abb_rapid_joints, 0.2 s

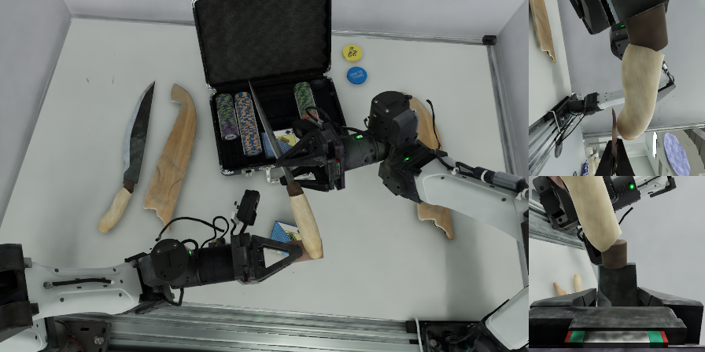R joints 34 104 59 32 -72 101, 263 -31 232, -28 96 -6, 36 17 92, 41. L joints -69 98 34 69 13 -89, 126 -38 222, 13 -99 8, -6 7 100, 4. Camera -5 7 851, 38 0 -92, 1 -100 0
T_ROB_R: MoveAbsJ [33.7,104.5,59.5,32.1,-72.0,101.1], vmax, fine, tool0;
T_ROB_R: g_MoveTo 41.0;
T_ROB_L: MoveAbsJ [-69.0,98.0,33.7,69.4,12.7,-89.3], vmax, fine, tool0;
T_ROB_L: g_MoveTo 3.8;

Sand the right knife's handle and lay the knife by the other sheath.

T_ROB_R: g_MoveTo 27.0;
T_ROB_L: MoveAbsJ [-69.0,97.9,33.6,72.4,-5.7,-89.4], vmax, fine, tool0;
T_ROB_L: g_MoveTo 0.0;
